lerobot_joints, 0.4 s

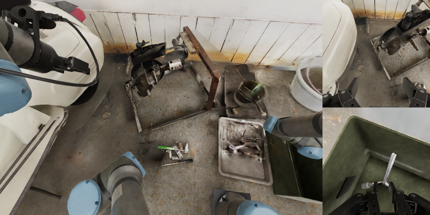R joints -118 -127 -122 -9 79 43, 402 -704 100, 10 -29 -95, -95 -30 0, 26. L joints -46 -53 -110 -85 72 41, 372 340 617, 49 2 -87, 0 -100 -2, 88. Camera 73 0 939, 49 10 -87, 11 -99 -5
{"right_j1.pos": -118.1, "right_j2.pos": -126.6, "right_j3.pos": -121.7, "right_j4.pos": -9.1, "right_j5.pos": 79.4, "right_j6.pos": 43.0, "right_grip.pos": 29, "left_j1.pos": -45.5, "left_j2.pos": -53.2, "left_j3.pos": -109.7, "left_j4.pos": -85.3, "left_j5.pos": 72.1, "left_j6.pos": 40.7, "left_grip.pos": 100}

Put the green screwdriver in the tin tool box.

{"right_j1.pos": -118.0, "right_j2.pos": -122.6, "right_j3.pos": -121.9, "right_j4.pos": -12.8, "right_j5.pos": 79.4, "right_j6.pos": 43.0, "right_grip.pos": 29, "left_j1.pos": -45.5, "left_j2.pos": -53.2, "left_j3.pos": -109.7, "left_j4.pos": -85.3, "left_j5.pos": 72.1, "left_j6.pos": 40.7, "left_grip.pos": 100}
